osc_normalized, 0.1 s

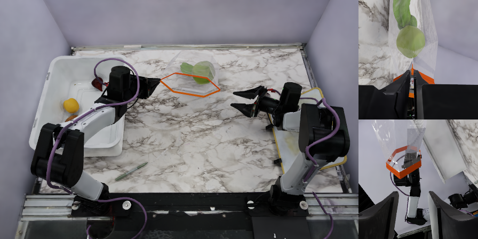R 354 -181 155, 49 86 -16, -49 12 -87, 43. L 414 120 190, 81 -39 -44, 44 -10 89, 7. Camera -195 16 970, 50 2 -87, 0 -100 -2

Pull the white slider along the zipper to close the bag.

[0.003, -0.001, 0.005, 0.002, -0.009, -0.001, 0.03, 0.003, -0.003, -0.002, 0.000, 0.000, 0.000, 1.00]
